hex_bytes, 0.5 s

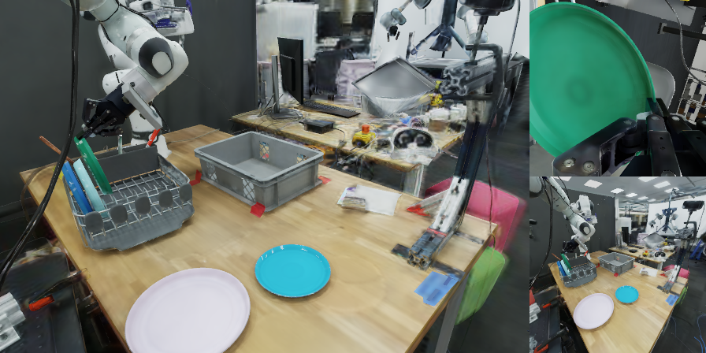R -484 246 798, -73 52 -45, -32 -84 -44, 3. Camera 540, -2 43 90, 100 5 0

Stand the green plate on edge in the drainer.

78D7E48787C97FE803FFF
